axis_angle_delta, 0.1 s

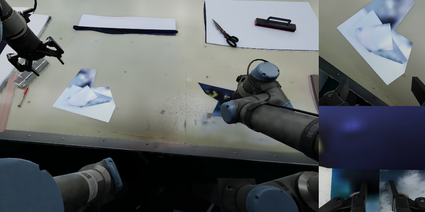R 412 -362 14, 0 0 -100, -36 -93 0, 32. L 444 414 289, 0 0 -100, 58 -81 0, 87. Camera 72 0 757, 43 1 -90, 1 -100 -1

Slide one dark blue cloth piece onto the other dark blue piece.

right position: 0.1 0.0 0.2; rotation: -0.35 -0.93 0.07 0.1; gripper: 2.9
left position: 0.0 0.0 0.0; gripper: 8.7
